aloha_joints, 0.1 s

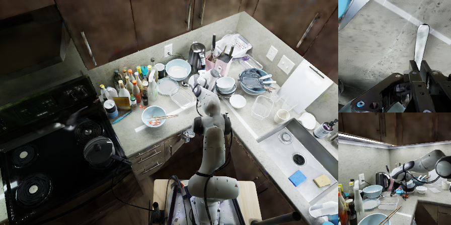R joints -3 68 1 -52 26 135 -77, 861 20 36, 31 30 -90, -84 53 -11, 11. Camera -256 219 1456, 53 0 -85, 1 -100 0
[-0.053, 1.180, 0.019, -0.912, 0.462, 2.358, -1.346, 0.12]

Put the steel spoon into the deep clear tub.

[-0.058, 0.937, 0.021, -1.203, 0.479, 2.394, -1.364, 0.00]
